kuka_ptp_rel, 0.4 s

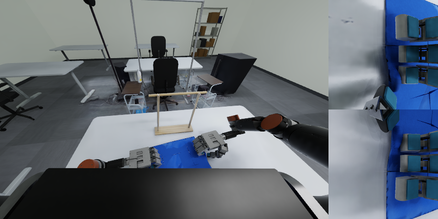R joints -33 72 119 26 -137 -101 31, 365 -287 24, -7 4 -100, -32 -95 -2, 9, tips -97 -71 132, -88 -95 124, -63 -110 120, -29 -110 99. L joints 84 90 105 95 97 62 74, 270 79 24, -5 -7 -100, 71 -71 1, 10, tips -98 72 131, -87 96 122, -61 111 120, -27 110 95. Torso joints 513. Base. Head 0 43. Camera 122 -2 707, 72 0 -70, 0 -100 0

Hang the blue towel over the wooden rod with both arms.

R: PTP_REL {A1 3.89, A2 -0.92, A3 -1.22, A4 4.74, A5 -0.03, A6 1.61, A7 3.22}
R: GRIP(6.8)
R: SET_middle({middle_x 0.6, middle_y 1.0, middle_z -0.8})
L: PTP_REL {A1 -0.30, A2 0.68, A3 -0.72, A4 3.12, A5 2.12, A6 1.61, A7 -6.60}
L: GRIP(9.1)
